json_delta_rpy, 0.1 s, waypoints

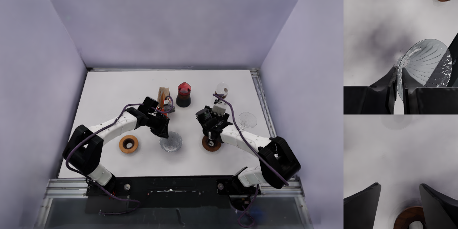R 317 -208 93, 77 -35 -54, -42 -91 -2, 60. L 232 33 93, 5 -68 -73, -68 -56 47, 5. Camera -164 13 953, 51 -1 -86, -1 -100 0

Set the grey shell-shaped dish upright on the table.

{"right": {"position": {"x": -30.1, "y": 20.9, "z": 1.1}, "rotation": {"roll": 3.4, "pitch": -0.8, "yaw": 10.1}, "grip": 0.65}, "left": {"position": {"x": 8.0, "y": -8.1, "z": 4.0}, "rotation": {"roll": -2.1, "pitch": -2.8, "yaw": -0.3}, "grip": 0.00}}
